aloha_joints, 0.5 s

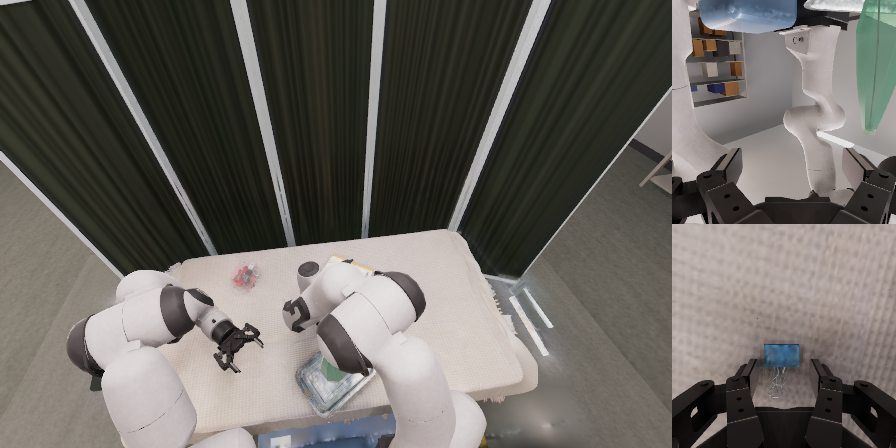R joints 35 27 -6 -129 7 155 57, 476 0 24, 0 0 -100, -98 -19 0, 46. L joints 18 35 1 -122 -31 62 -57, 283 205 189, -69 -71 12, 72 -70 0, 85. Camera -50 -62 1107, 68 -4 -73, -10 -99 -4
[0.317, 0.603, 0.016, -2.122, -0.535, 1.084, -0.988, 0.99, 0.612, 0.471, -0.113, -2.244, 0.123, 2.706, 0.988, 0.55]

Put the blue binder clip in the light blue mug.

[0.317, 0.603, 0.016, -2.122, -0.535, 1.084, -0.988, 1.00, 0.610, 0.485, -0.111, -2.235, 0.130, 2.712, 0.986, 0.00]
